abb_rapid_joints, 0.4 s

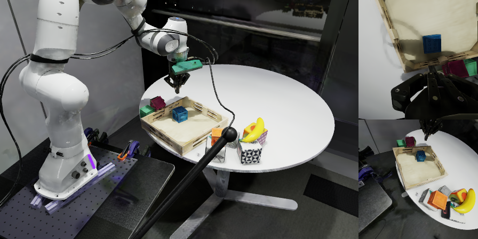R joints -11 21 -5 -123 7 146 -72, 560 -154 137, 4 2 -100, -78 63 -2, 3. Camera -550 -676 829, 74 34 -57, 42 -91 0
MoveAbsJ [-11.1,21.4,-4.6,-122.7,7.0,145.9,-72.3], vmax, fine, tool0;
g_MoveTo 3.1;

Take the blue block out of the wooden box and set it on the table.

MoveAbsJ [-13.9,21.1,-4.9,-126.7,5.9,148.6,-79.2], vmax, fine, tool0;
g_MoveTo 61.9;
